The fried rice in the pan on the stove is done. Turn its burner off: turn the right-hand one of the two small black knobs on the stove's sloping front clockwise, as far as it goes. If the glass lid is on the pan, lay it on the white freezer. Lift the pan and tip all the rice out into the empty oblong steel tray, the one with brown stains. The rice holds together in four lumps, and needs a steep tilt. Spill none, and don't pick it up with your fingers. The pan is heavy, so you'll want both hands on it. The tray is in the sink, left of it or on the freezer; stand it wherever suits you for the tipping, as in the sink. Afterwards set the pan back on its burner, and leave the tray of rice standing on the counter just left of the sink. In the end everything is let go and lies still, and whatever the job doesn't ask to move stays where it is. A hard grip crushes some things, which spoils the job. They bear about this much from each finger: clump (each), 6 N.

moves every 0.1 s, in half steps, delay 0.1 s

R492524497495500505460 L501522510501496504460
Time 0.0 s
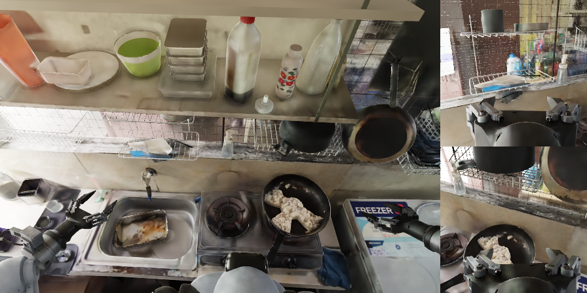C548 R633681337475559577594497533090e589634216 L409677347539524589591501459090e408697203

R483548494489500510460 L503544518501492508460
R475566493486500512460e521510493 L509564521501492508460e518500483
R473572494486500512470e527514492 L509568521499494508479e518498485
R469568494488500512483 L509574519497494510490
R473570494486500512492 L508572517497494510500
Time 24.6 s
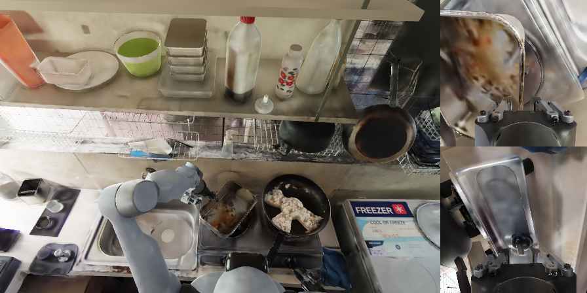C548 R593797320447529580477585453032e654687256 L501767390539591515421525556031e441637318

R514446470505494491500 L496428484497502492500
R528430486510490482500 L513414476496502484500
R535434505511490478500 L539432478497504478500
R529444516511490480500 L559456477494504475500
R529448522514488482500e473446478 L569472474492504475500
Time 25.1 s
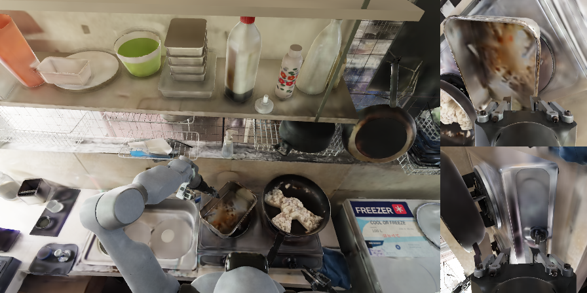C548 R598784316446532578490590457032e650672256 L505751386550586512425535556031e436633310

R520466515509492489500e482468474 L544482484496504484500e510496503
R522468513508494487509 L546482483496504484520e512496502
R526460514510490484509 L554478480495502480520
R531450522512488482507 L565474477495504477514
R520466515508492487500 L544484482496504484500
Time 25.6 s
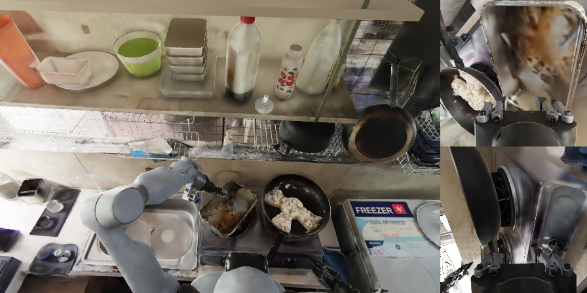C548 R605774320444532576506593465039e644661252 L519745381565576507435551556049e435635311

R518466514508492487500e480474475 L539482476494504485500
R521458517510488482500e475472467 L550472467491504479500
R529452522511488480500 L557470460490504475500
R525454521511486480500 L552470454488506475500
R519454520509486481500 L545472445484506476500e487510506
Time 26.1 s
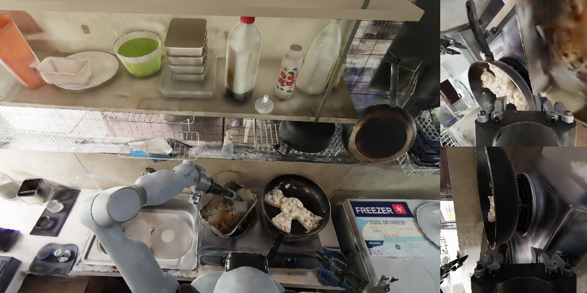C548 R611764324442535573522594473040e638653247 L531738374577564500447565555050e432637313

R517456520509486481500 L541472448487504478500
R515460520509486481500e476482473 L534478443485504480500
R513462522507484479500e478486473 L531480433483506480500
R514462524507484479500 L527482434483506480500
R512464525507484481500 L521488430481504482500
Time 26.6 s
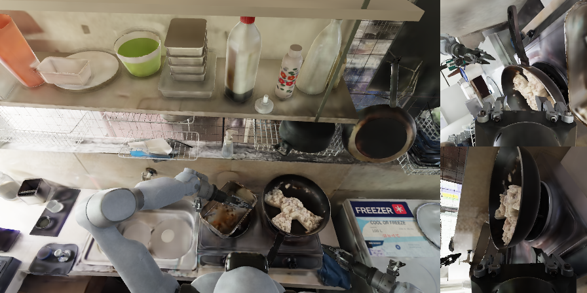C548 R615754329439541568541590484040e632647243 L540731360588547489463580547050e427640314

R512470525507484481500 L516492425479504483500
R512470525507484481500 L515494421477504483500e465530507
R506480515504492487500 L509498450486502490500e475522506
R506482517504492487500 L505502451487502492500
R505482523506486485500 L505504437482502490500
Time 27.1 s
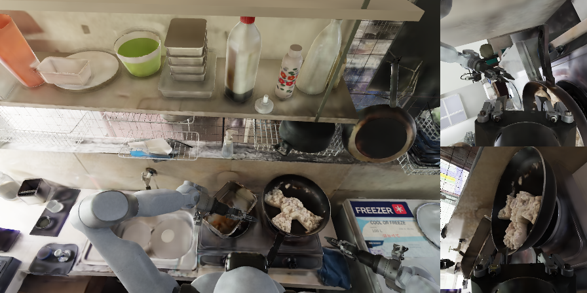C548 R617748335438546563555583494040e629645242 L543729345592533481475590535050e421646315

R508476531506484483500 L503508421476504489500
R507486521504490487500 L500506445483502492500e475526508
R505488523504490487500 L501512449483500492500e471534510
R506488531506486485500e501494524 L501514437481500491500
R506484540508484483500e502494530 L501520421476500489500
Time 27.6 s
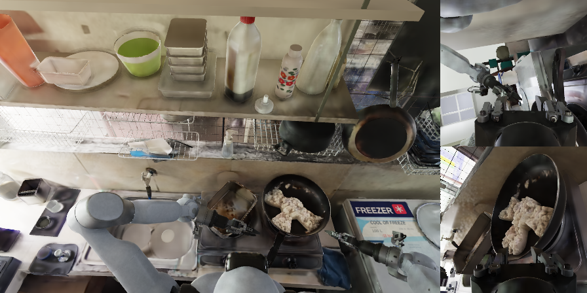C548 R619744341437551559565576504040e629644243 L544731330594522476483596521050e416652317

R503492524504490487500 L499514448483500492500
R504492532504488487500 L502528457483498492500
R506494546508484483500 L506544459482494488500
R508490555510484482500 L505554449478494487500e487588554
R508494557510486484500 L511560474486492488500e494598557
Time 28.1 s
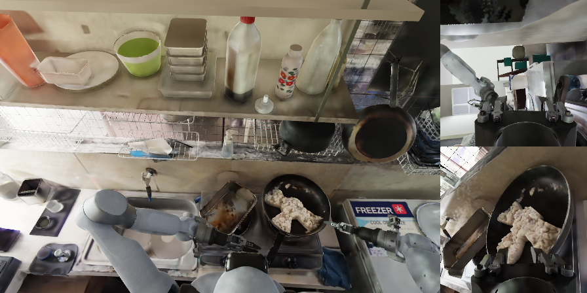C548 R621741351438556555574566516040e631645249 L544738318596510476491599506050e414663325

R509496563512486482500e518512540 L518564501494490487500
R507498568514484482500e518514544 L520570513498488486500
R504500540507490489500 L511546507499492492500
R506504544509492491500 L511538507501494494500
R508506559512490486500 L516538514505494491500
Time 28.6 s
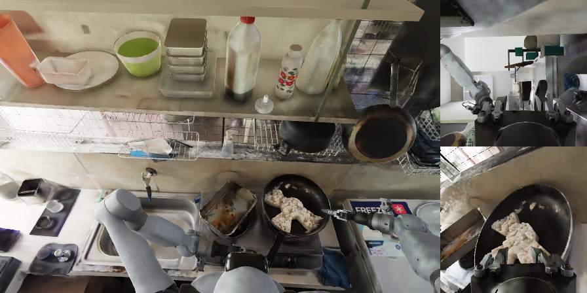C548 R622740364439559553579554530040e635648257 L548752317599499483501600502050e416684337

R510504573516488486500 L518552516505492491500
R506500546509494491500 L512534510503494495500e506550513
R510506545510496488500 L509526507502496498500e501540506
R514508559514492484500 L510524511503496495500
R516510568516492484500 L512532510505494493500
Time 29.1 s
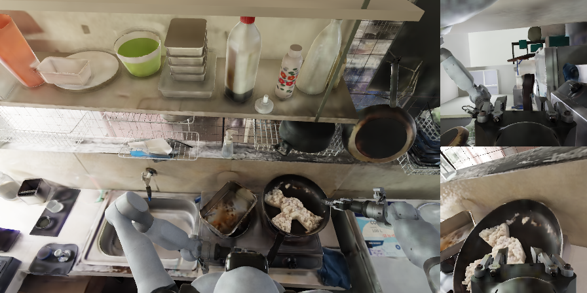C548 R625742379442560555582541541040e639653264 L551760320599494488506600506050e418696341

R520510568516492482500 L507520507503496495500
R518512558516492482500 L502508502
R519510548512494484500
R510508525507498491500
R509506521507498489500
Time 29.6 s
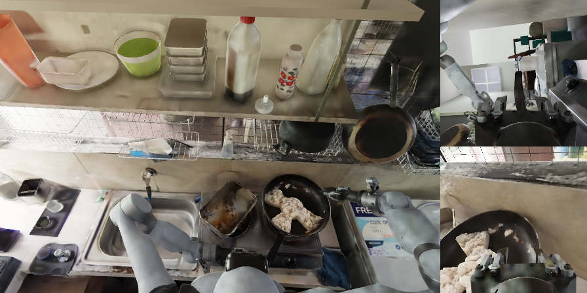C548 R629744393448561560584523550040e642658273 L552764321599492490508599508050e420701343

R509506521506496487500
R507506521505494489500
R506504517505496491500
R506504511503498494500
R503504510503498495500
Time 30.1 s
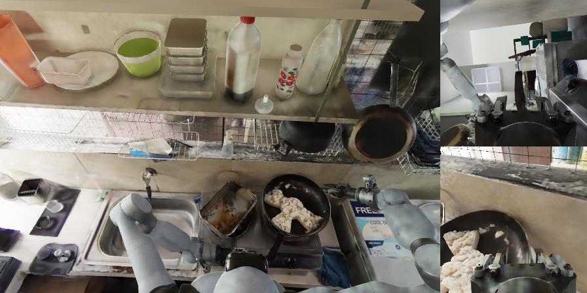C548 R631745398451562561584514553040e641658276 L552763321599492490509599508050e420701343

R503504510503498494500
R505504509503498494500
R504502512503498494500
R506504511503498494500
R501502506
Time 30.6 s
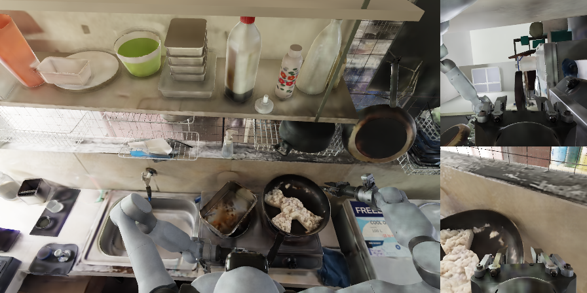C548 R633746400453562563584508554040e641658278 L552763321599492490509599508050e420701343

hold
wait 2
R498516502 L522496501498502502500
R497532506498500500500 L545492502
R497544506 L552488499
R499540508 L546492498
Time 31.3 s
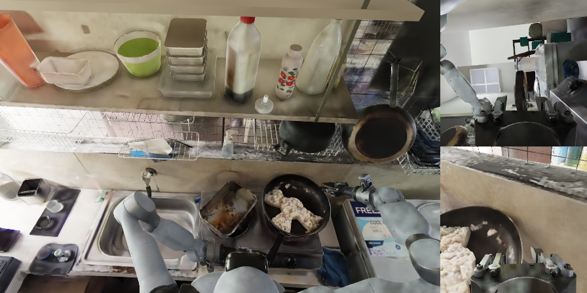C548 R632750402454563562583507555040e641659280 L558762321599493489508599507050e423701345

R499532506 L538496497
R497526508 L528498498
R495522509500502502500 L522500499
R495520509 L516500500
R495516507 L514500500
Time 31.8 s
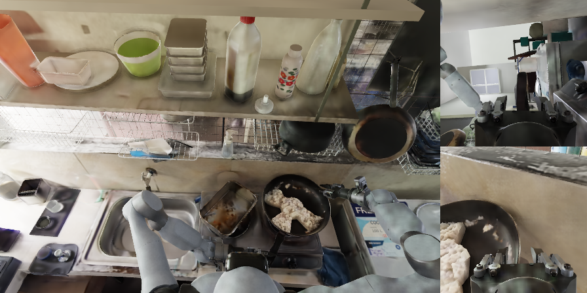C548 R632757404454563562584508554040e642662284 L565761321599493489508599507050e429703348

R497510505 L508500501
R497506505 L504500501
R495508507
R493510507
R493508507
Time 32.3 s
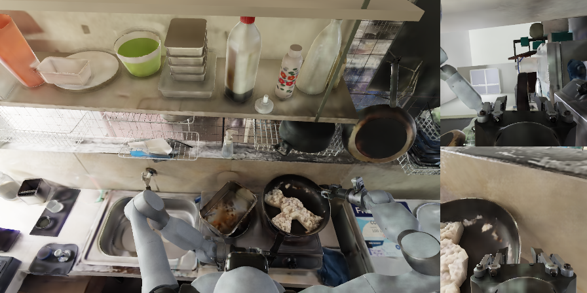C548 R630759405454563563584508554040e642664286 L567761320599493489508599507050e430704348

R497504505498500500460 L500502502500500500460
R498500502500500500460 L500502502500500500460
R500500500500500500471 L500502500498500500460
R502500502500500500490 L500500498498500500478
R504502499500500500492 L500498498500500500480
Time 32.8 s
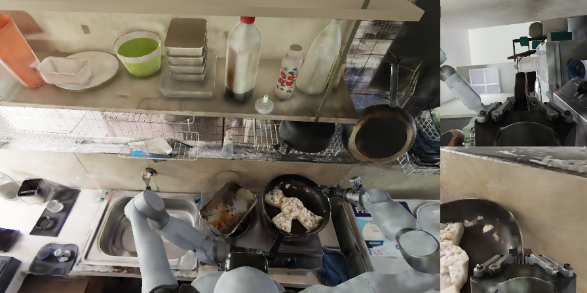C548 R629760406453563562584508554009e642664287 L567762321599493489508599507020e431704348

R504502499500500500492 L500498498500500500480
R504500501500500500492 L500500498500500500480
hold
hold
hold
